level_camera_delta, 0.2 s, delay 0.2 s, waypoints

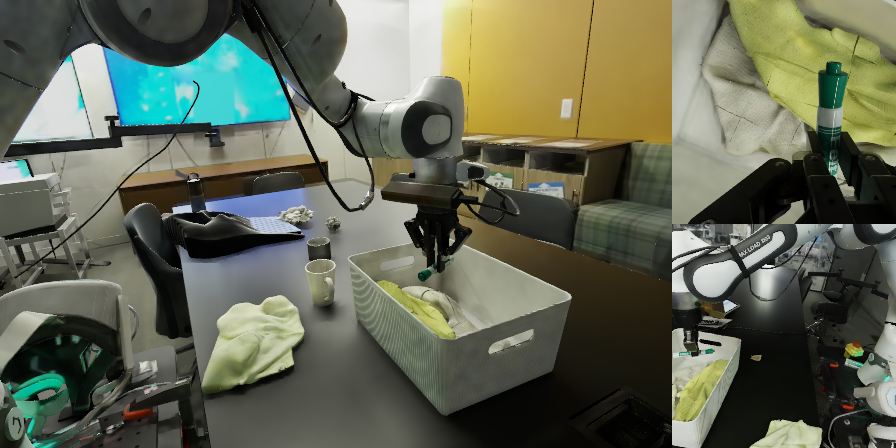R 182 311 680, 0 100 -1, -73 1 68, 17. Camera 517, -2 30 95, 100 6 0

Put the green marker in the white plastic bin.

R557509523501510501483
